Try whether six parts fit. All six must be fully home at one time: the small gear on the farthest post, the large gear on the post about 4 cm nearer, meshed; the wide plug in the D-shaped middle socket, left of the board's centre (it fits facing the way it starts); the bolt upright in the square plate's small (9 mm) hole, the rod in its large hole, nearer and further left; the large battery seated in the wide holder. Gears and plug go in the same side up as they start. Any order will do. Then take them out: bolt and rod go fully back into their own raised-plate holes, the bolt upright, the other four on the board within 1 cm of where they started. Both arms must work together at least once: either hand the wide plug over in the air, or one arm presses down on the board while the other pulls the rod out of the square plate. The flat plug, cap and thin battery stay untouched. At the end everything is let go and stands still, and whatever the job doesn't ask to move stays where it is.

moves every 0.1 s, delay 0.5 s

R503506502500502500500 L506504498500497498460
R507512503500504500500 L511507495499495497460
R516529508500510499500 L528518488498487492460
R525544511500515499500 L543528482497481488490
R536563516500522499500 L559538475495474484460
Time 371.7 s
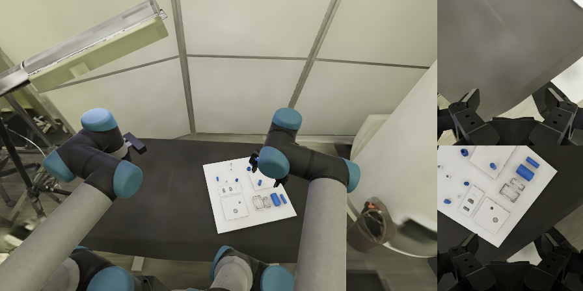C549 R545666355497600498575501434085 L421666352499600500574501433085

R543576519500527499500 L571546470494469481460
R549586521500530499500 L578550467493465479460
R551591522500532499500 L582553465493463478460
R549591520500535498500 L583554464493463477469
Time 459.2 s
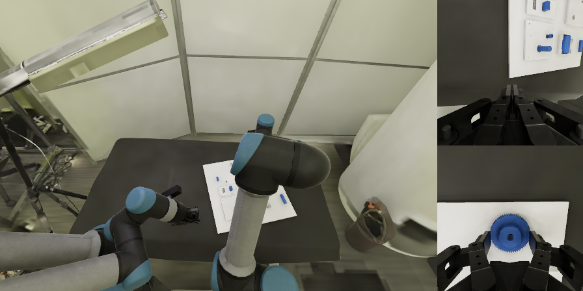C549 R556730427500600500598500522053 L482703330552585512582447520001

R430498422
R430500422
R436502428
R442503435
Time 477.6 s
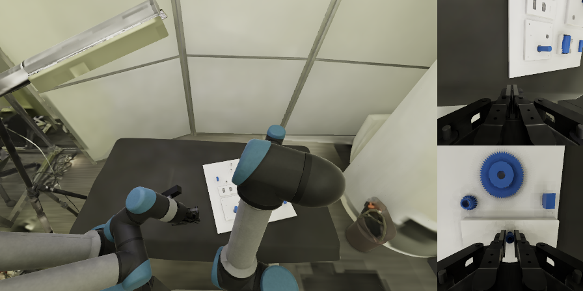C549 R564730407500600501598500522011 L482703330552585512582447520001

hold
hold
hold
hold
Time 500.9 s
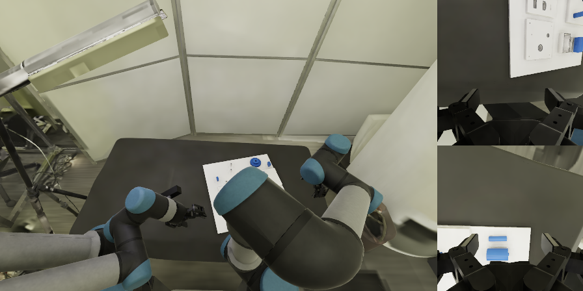C549 R602701366500600500525500403084 L481704330552585512583447518085

hold
hold
hold
hold
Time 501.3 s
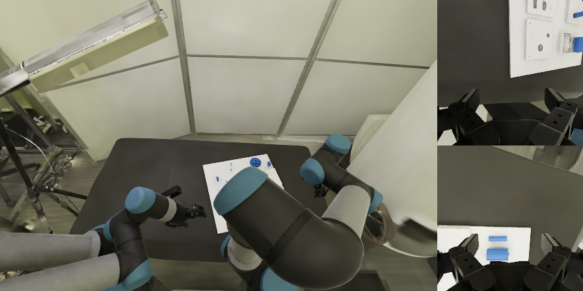C549 R602701366500600500525500403084 L481704330552585512583447518085

hold
hold
hold
hold
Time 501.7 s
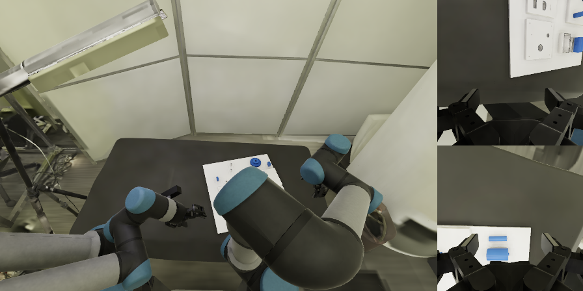C549 R602701366500600500525500403084 L481704330552585512583447518085

done
